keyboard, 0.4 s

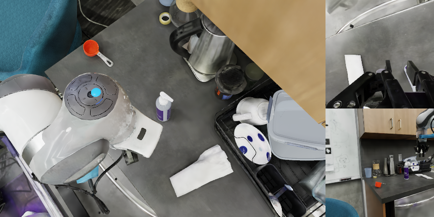R -87 698 124, 2 100 0, -36 1 93, 31. Camera 952, 0 96 29, 100 0 0

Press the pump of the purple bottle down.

> d24 r5 w39 i1 e16 x31
